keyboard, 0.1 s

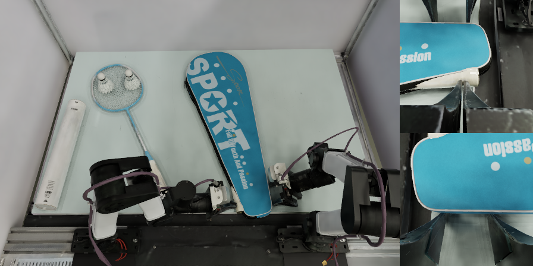R 208 929 321, -80 60 -6, -7 0 100, 56. L 82 917 284, 97 23 11, 11 0 -99, 0. Camera 947, -2 86 51, 100 2 0

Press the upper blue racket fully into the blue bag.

R> a3 s1 j1 L> d1 r1
